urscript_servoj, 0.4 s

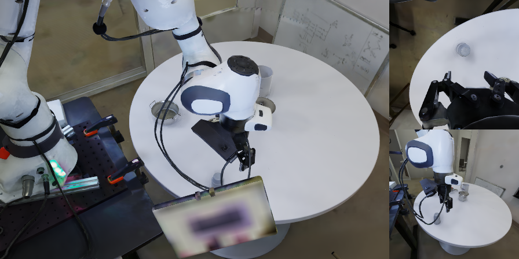R joints -20 28 -7 -134 7 162 -40, 445 -238 97, -1 -1 -100, -12 99 -1, 87. Camera 64 -667 862, 34 57 -74, 85 -53 -1
servoj([-0.3566, 0.4831, -0.1171, -2.3429, 0.1154, 2.8281, -0.6938])
rq_move(1)

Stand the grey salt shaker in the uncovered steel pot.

servoj([-0.4389, 0.4506, -0.0993, -2.4602, 0.1314, 2.9179, -0.7811])
